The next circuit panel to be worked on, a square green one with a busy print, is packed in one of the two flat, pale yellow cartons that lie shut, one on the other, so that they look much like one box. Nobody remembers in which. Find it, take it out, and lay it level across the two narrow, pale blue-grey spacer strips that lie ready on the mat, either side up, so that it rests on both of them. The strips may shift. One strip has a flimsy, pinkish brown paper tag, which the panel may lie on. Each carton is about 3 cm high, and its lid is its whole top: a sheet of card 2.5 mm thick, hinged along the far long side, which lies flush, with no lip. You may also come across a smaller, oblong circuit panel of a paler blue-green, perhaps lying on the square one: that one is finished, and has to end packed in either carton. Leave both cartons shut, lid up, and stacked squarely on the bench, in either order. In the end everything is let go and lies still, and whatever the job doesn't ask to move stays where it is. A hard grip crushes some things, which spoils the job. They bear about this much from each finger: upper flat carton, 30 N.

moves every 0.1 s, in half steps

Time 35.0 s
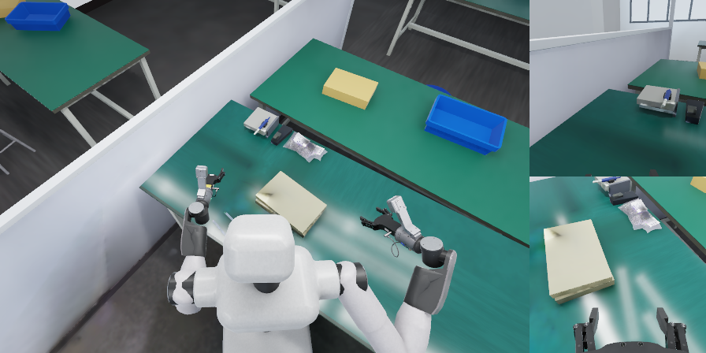C558 R605742364462559572588499547071e602734247 L445772433509527596600501490070e437768290

R492508501502500502475 L510502497500506500500
R482516500504502502475 L517506492500512500500
R478522501504502502484e479492476 L519508490500516500500
R476522501504500504500e481484474 L519510490500516500500
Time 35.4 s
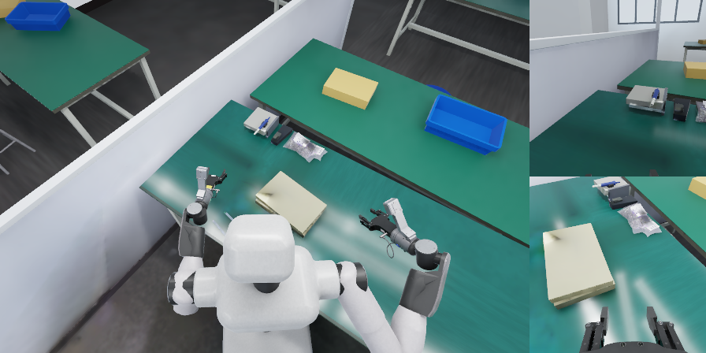C558 R602745364462556574589498546046e599735245 L448772432518526595598500481070e435767289

R479524496502500504500 L517510490500514500500
R480522498 L519512490500514498500
R480524500504502502500 L519512490500514500500
R478524503506502503500 L519512490500514500500
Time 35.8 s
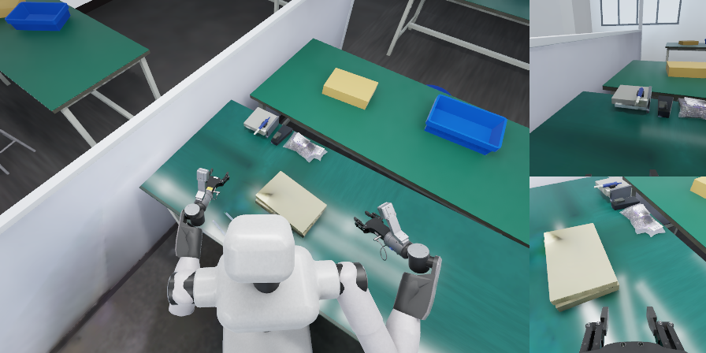C558 R598750364462553576589499546046e595735242 L452773430528525593596500471070e431767288

R478524503504502504500e478496484 L521512490500516500500
R482520502504500504500e486492485 L517512492500514500500
R482522498 L515510492500512500500
R484524500504502504500 L519508492500514500500
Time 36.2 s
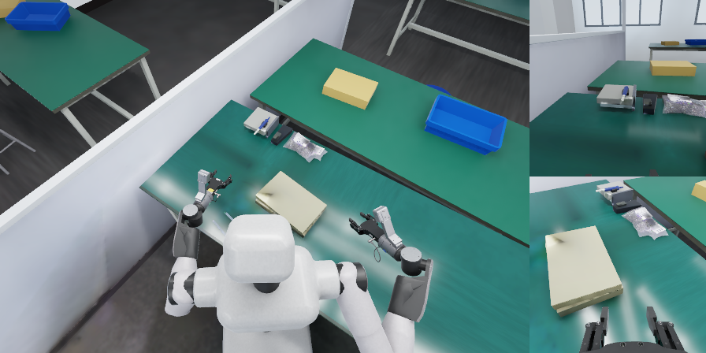C558 R595754365462550578589499545046e591735240 L456775429537525590592500462070e428766288

R482526500504502504500 L519508492500514500500
R480526500504502504500 L517508492500514500500
R480522502 L519508492500514498500
R478522501504500504500 L517508492500514500500
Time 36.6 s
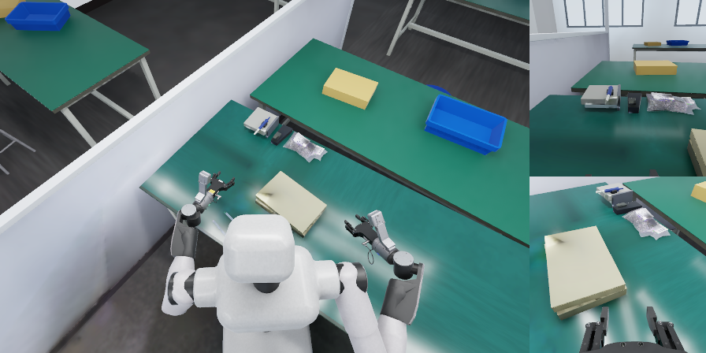C558 R592758365462548579590499544046e587736238 L460776427545524586589499454070e426765289

R478520501506500503500 L517508492500514500500
R480522500504502504500 L517506492500514500500
R480522502504502504500 L517506492500514500500
R478522503 L517506492502514500500
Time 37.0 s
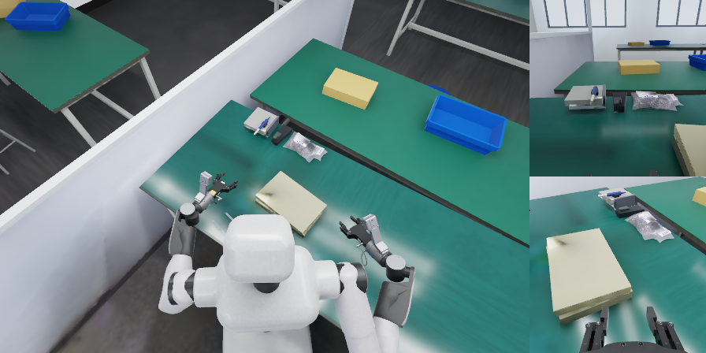C558 R587763365461544581590498544046e581737237 L464777425555523580583499444070e424764290

R484516500502502504500 L511506495500510500500
R484514500504502504500 L511508495500508500500
R480518500 L515506494500512498500
R478520499504502504500 L517508492500514498500
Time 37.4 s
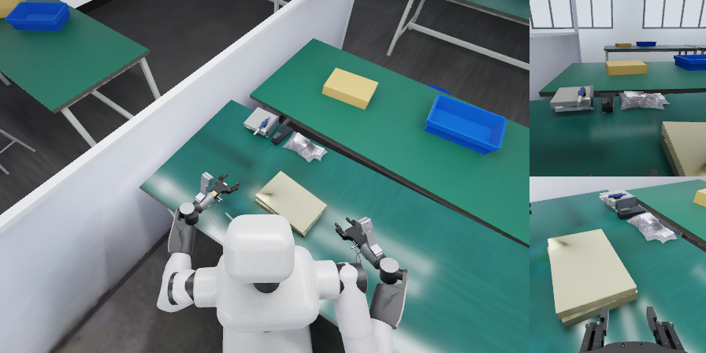C558 R584766365462541583590499543046e578737236 L467779423562523575578499437070e422763292

R476518499 L513506494500512500500
R476520499502502504500e497486488 L515506492500512500500
R480516498e505480489 L513504494502510500500
R477518495502500502500 L513506494500510500500
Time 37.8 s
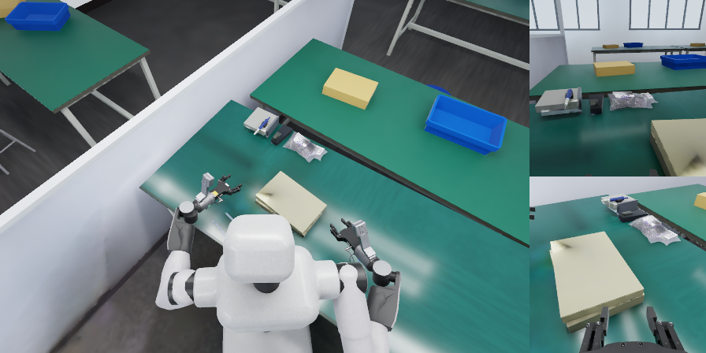C558 R579769365462538584591499542046e576736234 L470780422567522570572499431070e421762294

R475518497 L517508492500512500500
R473518497502502504500e497486492 L517506494502514500500
R474516499504502504500e505482491 L515508492500514500500
R471520495502500504500 L515506494500512500500
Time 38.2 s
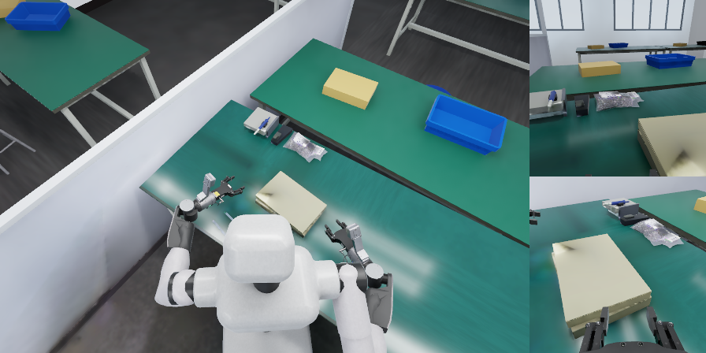C558 R574772365462534586591499541046e575734233 L474781420574522564565499424070e420762297

R477516495 L511504495500510500500
R479514496502500504500 L513506494500512500500
R476514499504502504500e509486495 L515506492500512500500
R474516499504502504500e515482494 L517506492500512498500
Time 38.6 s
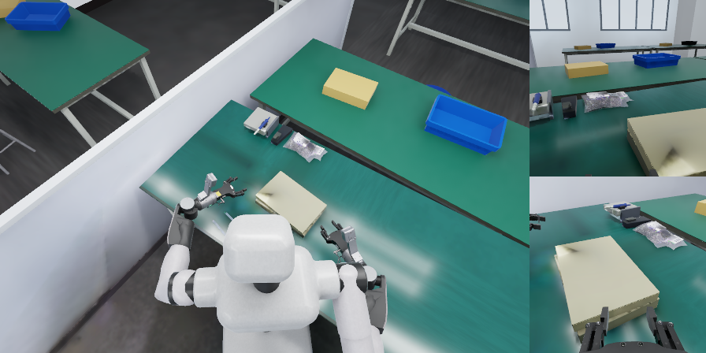C558 R571774365463532587592499539046e574733232 L477782419578522558560499420070e420761299

R469518493502498502500 L517506492502514498500
R473518495502500502500 L517508494502514500500
R482510498 L514504496500510500500
R482512498502502504500e516490498 L514504496500510500500
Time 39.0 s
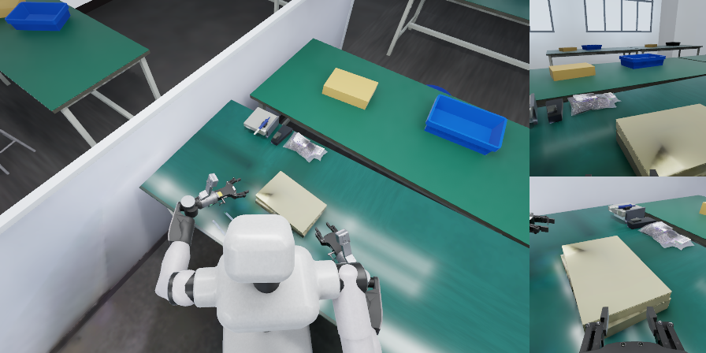C558 R565777365462529588592499539046e574732232 L480783417584521550551499414070e420760303

R478514501506502503500e520492500 L517506492500512500500
R471522495 L519506492500514498500
R473520497502500502500 L521506492500514498500
R476516499504502504500 L519506494500514500500
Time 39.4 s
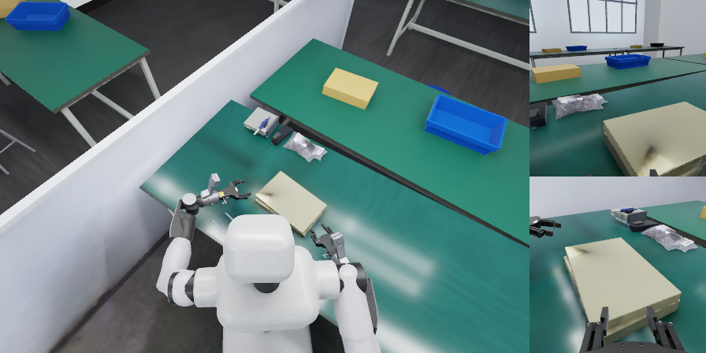C558 R560780364462526589592499539046e576732232 L484784415589520542543499410070e421760307

R476518501504502504500e509504505 L519506492502514500500
R478518501504502504500e517504506 L519506494502514500500
R474520499504500504500 L521508492500516500500e495486531
R476520499504500504500 L519506494500516498500e492484531
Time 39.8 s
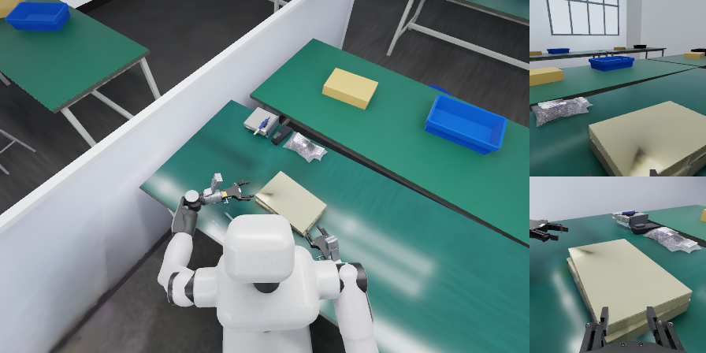C558 R557783364463522590593500538046e576733233 L488785413592519533534499406070e421758311

R478518501 L515508492500514500500
R488512501502502502500e513504507 L508506497500506502500
R490510501e519502506 L512506497500508500500
R484514498 L515508492500510500500
